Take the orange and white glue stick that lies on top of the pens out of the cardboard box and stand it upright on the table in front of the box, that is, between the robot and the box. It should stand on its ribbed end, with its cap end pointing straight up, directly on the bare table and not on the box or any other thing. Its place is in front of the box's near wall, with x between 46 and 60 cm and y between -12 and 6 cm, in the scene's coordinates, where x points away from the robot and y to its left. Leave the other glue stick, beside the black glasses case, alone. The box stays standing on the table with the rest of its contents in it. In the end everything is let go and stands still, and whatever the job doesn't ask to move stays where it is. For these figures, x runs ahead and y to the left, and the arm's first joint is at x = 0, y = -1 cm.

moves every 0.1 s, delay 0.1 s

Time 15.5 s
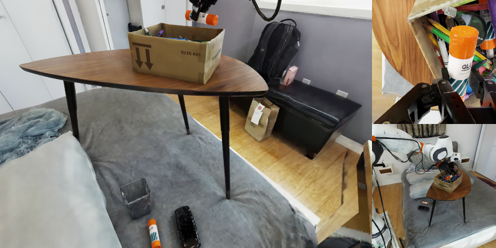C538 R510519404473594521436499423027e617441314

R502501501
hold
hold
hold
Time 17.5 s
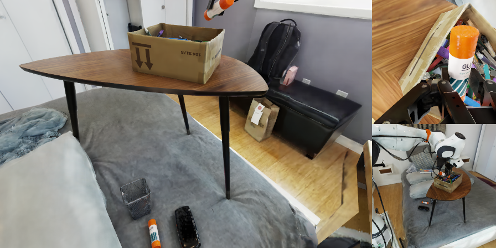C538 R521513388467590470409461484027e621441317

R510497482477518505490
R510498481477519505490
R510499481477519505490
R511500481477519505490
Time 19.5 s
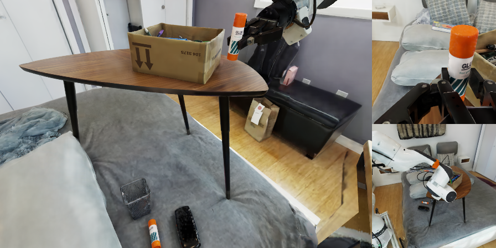C538 R531531367420530448445498583027e629439316

R500528512496510501490
R499525514499508501490
R500522514500507502490
R500520514501506502490
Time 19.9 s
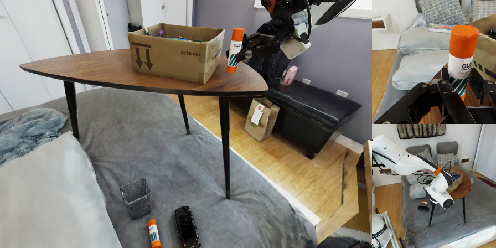C538 R531537367418528449448503585027e627440319

R500519513502505502490
R500515513502505501490
R500514513502505501490
R499514513502505501490
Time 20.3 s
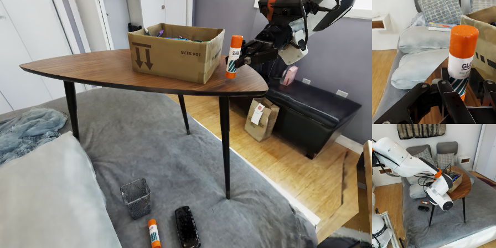C538 R532540367418527449448503586027e625441321

R499512514502505501490
R499512514502505501490
R499512514502505501490
R499510514502505501490
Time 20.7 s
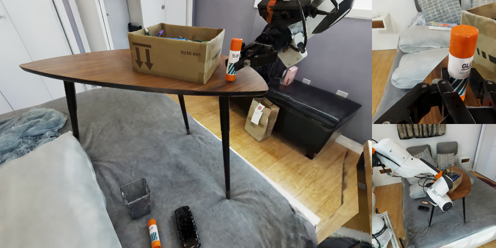C538 R532542367418527449448504586027e625441322

R499509514502505501490
R499507514502505501490
R499507514503505502490
R499507514503505502490
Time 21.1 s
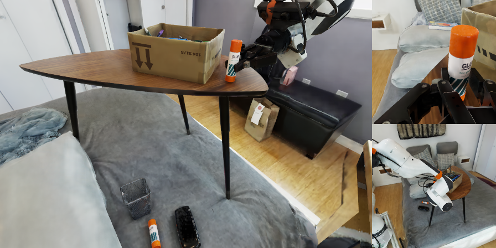C538 R531542368417527451450503586027e624441322

R500506512502504501490
R500505507501503500490
R500505504
R500505502
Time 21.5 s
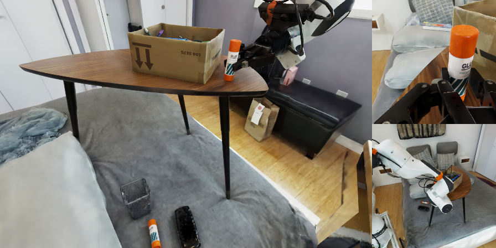C538 R531543370416527453452501588027e624442323

R500505501
R500505501
R500505501
R500505500
R500505500
R501505500
R501505500
R501505500
R501504500
R501504500500500499523
R501504500500500499523
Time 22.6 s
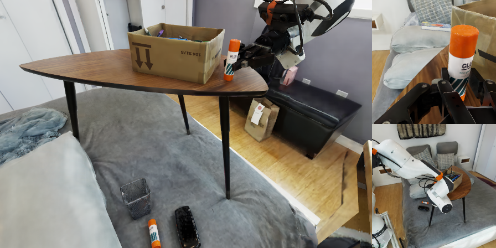C538 R531543370416527454452501588027e624442323

R501504500500500499523
R500499498500499501515
R499494497499499502506
R499491498
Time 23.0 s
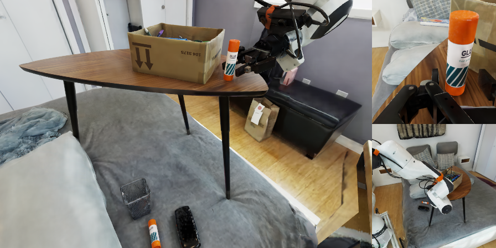C538 R532546371416529454453501588050e623442324

R499490498
R499490498
R499491499
R500492499
R500495500
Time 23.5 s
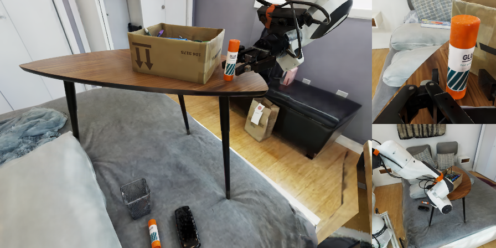C538 R531544370416527454452501588050e624442323

R501497500
R507494503
R514490507
R527480513500500499525
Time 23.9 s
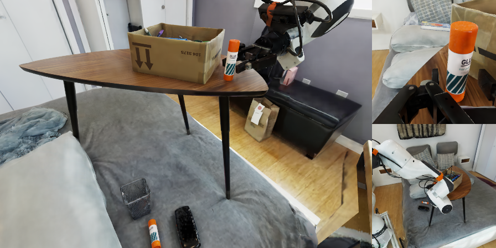C538 R532542372415526454453500588052e625441323

R538473518500500498525
R545468520500499498530
R547466521499499497520
R534477513499499497512
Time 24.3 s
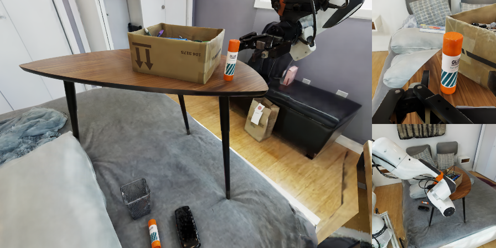C538 R543534378414525455453499588081e629440321

R520489506499499497500
R508499499499498497500
R502505495499497497500
R501506495499497497500
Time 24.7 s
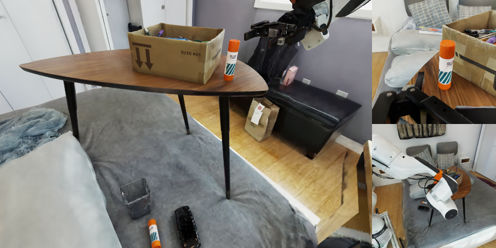C538 R547529380414525456454499589083e632439319

R501506496499498497500
R500506498499498497500
R500504499
R500503501
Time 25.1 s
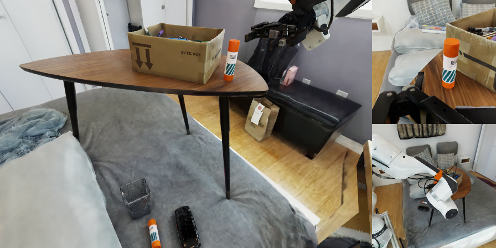C538 R548530378415527454452501588083e632439319

R500502503
R500502504
R500502503
R500502502
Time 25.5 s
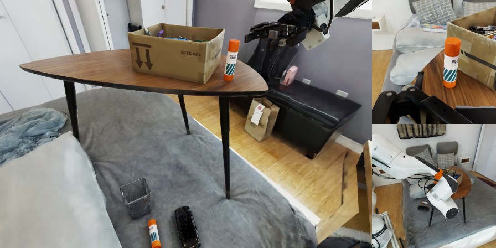C538 R548531379416527453452502588083e632439320

hold
hold
hold
hold
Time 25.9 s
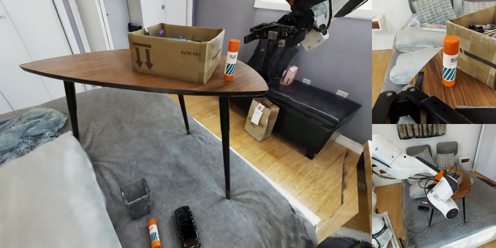C538 R548531379416527453452502588083e632439320

hold
hold
hold
hold
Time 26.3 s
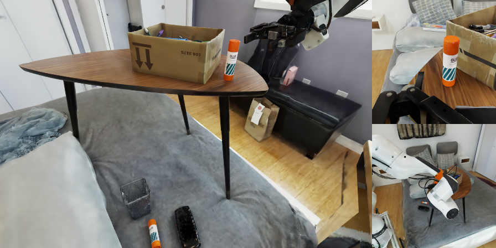C538 R548531379416527453452502588083e632439320

hold
hold
hold
hold
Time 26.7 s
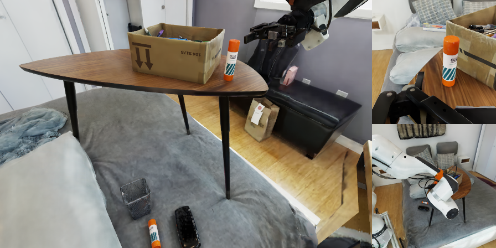C538 R548531379416527453452502588083e632439320

hold
hold
hold
hold
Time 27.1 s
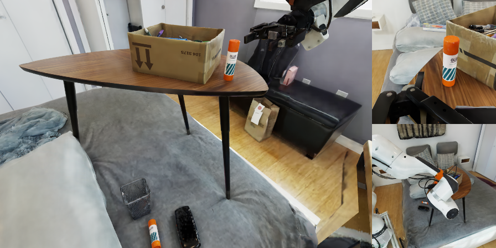C538 R548531379416527453452502588083e632439320

done
